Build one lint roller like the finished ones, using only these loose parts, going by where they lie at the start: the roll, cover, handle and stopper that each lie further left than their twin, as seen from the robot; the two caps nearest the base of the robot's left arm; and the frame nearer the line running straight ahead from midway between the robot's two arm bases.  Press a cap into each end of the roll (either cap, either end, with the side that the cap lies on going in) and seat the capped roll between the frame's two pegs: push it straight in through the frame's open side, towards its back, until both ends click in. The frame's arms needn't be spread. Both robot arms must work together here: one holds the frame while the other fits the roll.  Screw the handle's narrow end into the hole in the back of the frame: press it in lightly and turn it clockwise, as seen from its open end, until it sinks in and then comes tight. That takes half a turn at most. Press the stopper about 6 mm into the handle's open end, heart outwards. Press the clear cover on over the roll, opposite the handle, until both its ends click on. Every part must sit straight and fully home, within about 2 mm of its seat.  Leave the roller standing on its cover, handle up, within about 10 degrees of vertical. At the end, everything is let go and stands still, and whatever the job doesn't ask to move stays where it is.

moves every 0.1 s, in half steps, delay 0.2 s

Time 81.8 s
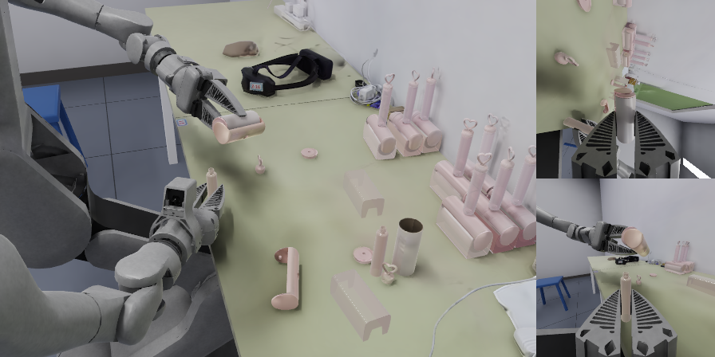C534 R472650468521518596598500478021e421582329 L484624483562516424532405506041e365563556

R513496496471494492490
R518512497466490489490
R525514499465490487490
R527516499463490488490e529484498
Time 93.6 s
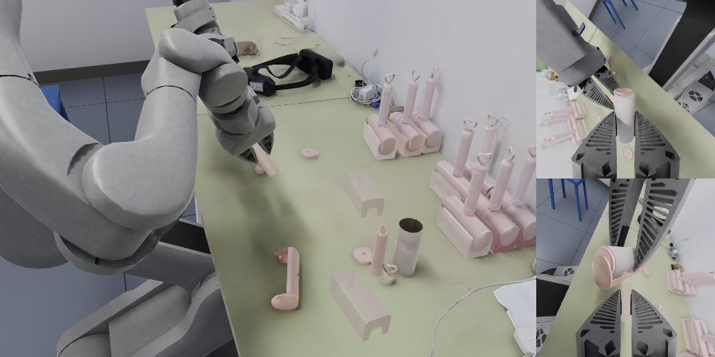C534 R495636475518578559582455535021e459578345 L484624484539583460423553536041e380542564

hold
L500500500500500500517
L500500500500500500517
L500500500500500500514
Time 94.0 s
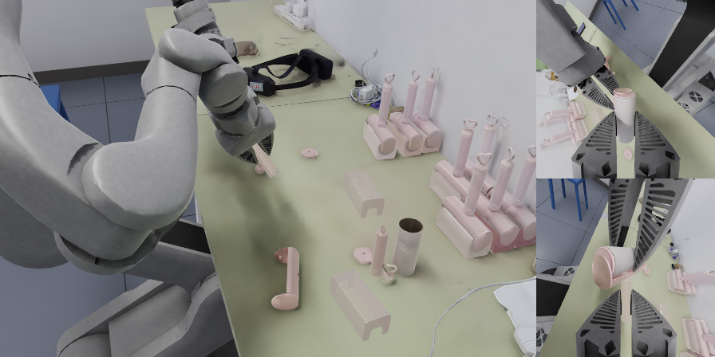C534 R495637475518579559582455535021e459578345 L483625484538583460423553536042e379543564

hold
hold
hold
hold
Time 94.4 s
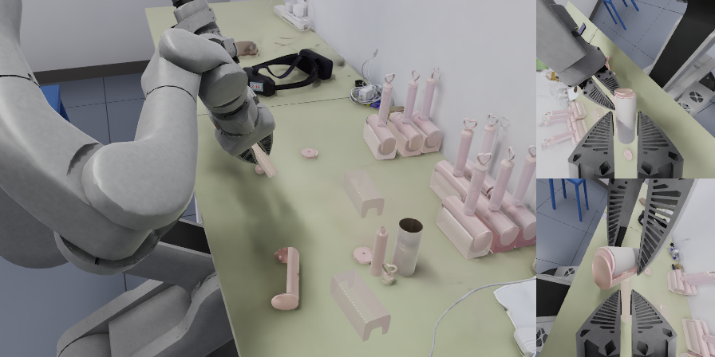C534 R494637475518579559582455535021e459578345 L484624484539583460423553536055e379541564

L489478513
L479454523
L486454525497496505511
L498464521495490510511e491516498
L531466514489482513507e525566499
